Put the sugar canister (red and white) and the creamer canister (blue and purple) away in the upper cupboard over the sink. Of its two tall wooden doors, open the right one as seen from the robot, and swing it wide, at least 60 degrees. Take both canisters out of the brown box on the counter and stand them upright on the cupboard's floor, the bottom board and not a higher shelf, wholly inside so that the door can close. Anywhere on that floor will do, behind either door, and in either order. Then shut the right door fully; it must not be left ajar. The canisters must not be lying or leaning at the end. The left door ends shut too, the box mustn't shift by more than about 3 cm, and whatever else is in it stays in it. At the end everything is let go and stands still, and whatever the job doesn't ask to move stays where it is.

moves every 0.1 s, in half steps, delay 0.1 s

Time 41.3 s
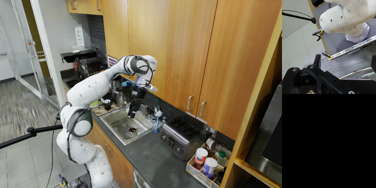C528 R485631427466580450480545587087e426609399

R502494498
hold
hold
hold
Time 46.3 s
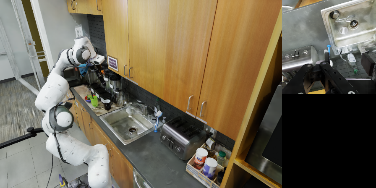C528 R436620520529593521464490593059e398621409

R523492573508486485500
R526490578508484483500
R529488590510480481500
R525490572508484485500
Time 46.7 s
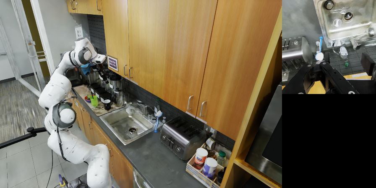C528 R439621532534590526457490590058e399621414

R529490572508484485493
R533488577508482485493
R537486589510478481493
R530488568508482485500
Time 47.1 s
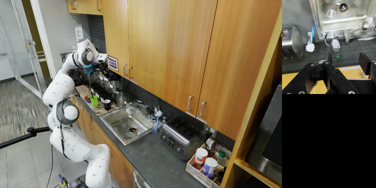C528 R442621543538587532449490586051e401621419

R533488571508482485500
R537486573508480485500
R541484586508476481500
R536488567506482485500
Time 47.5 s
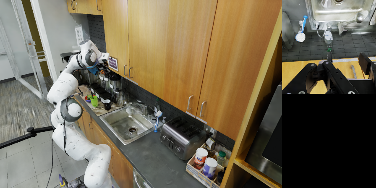C528 R446621554541583539441491580051e404621423

R540488568506482485500
R541484572508478483500
R543482576508476481500
R538486563506480485500
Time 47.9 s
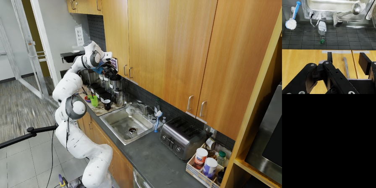C528 R453620566542578546432494573051e407621429

R535488555506484487500
R532486548506484487500
R527486544506486487500
R523488537505488489500
